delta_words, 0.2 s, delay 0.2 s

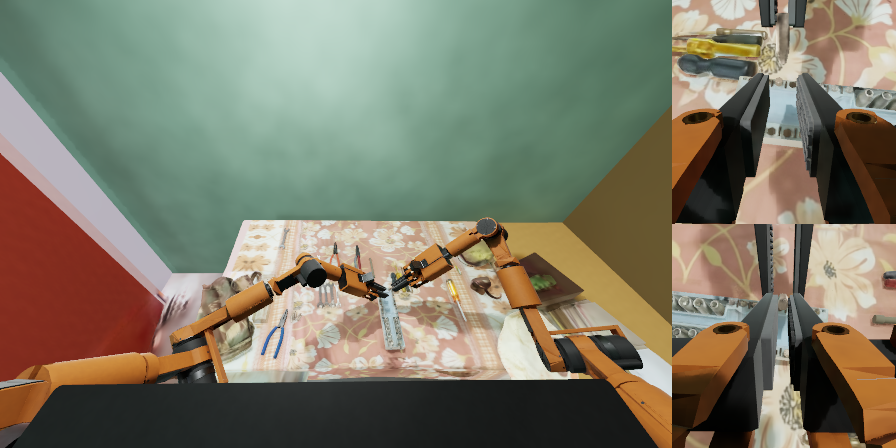R 204 683 415, -63 78 -8, -13 0 99, 6. L 159 711 410, 75 65 10, 13 0 -99, 16. Base. Camera 791, 0 69 73, 100 0 0

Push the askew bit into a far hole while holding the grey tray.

R right 1 down 10 near 1 cw 13 tipright 6 close 6 L right 1 down 9 away 1 tipaway 0 open 1 B500500500
